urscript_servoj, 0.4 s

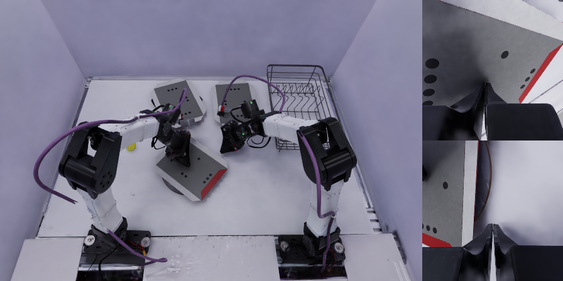R joints 26 116 72 -18 -40 -12, 336 -25 36, 5 74 -68, 77 -46 -44, 0. L joints -23 105 65 -37 26 -15, 273 104 42, 2 -48 -88, -20 -86 47, 0. Camera -129 14 855, 52 1 -85, 3 -100 1
servoj([0.4459, 2.0216, 1.2634, -0.3056, -0.6904, -0.2137]) # right
rq_move(255) # right
servoj([-0.4072, 1.8249, 1.1297, -0.6448, 0.4563, -0.2564]) # left
rq_move(255) # left

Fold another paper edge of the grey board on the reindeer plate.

servoj([0.4464, 2.0485, 1.2634, -0.3042, -0.7273, -0.2134]) # right
servoj([-0.4103, 1.8552, 1.0976, -0.6537, 0.3783, -0.2291]) # left
